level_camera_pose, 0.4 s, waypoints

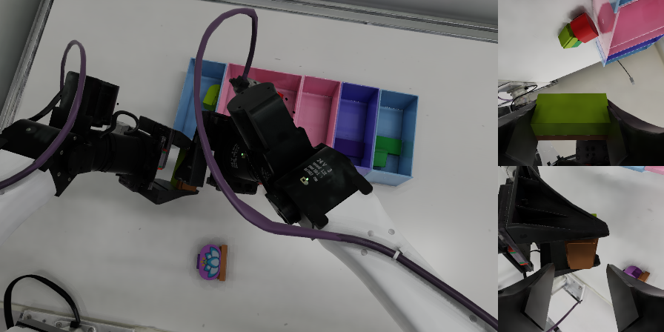R -73 565 135, -64 70 30, 74 67 2, 60. L -88 599 149, 65 76 8, 30 -35 89, 63. Camera 746, 0 97 25, 100 0 0
R482641284436570530574567502060 L478650287565576508530465589063

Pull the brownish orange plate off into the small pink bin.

R479644286435570531574567502053 L478650287564576508530465589022
